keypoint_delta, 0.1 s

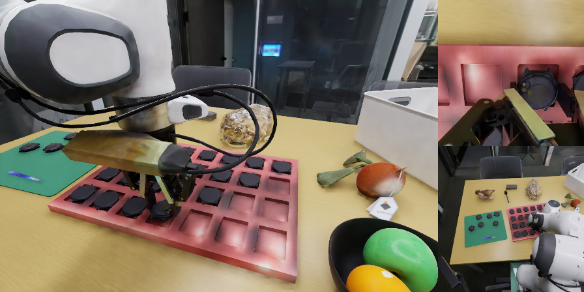R -109 289 308, 0 100 -1, -95 0 31, 46. Camera 330, -1 47 88, 100 2 0

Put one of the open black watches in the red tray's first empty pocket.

R497501498461500513537500489
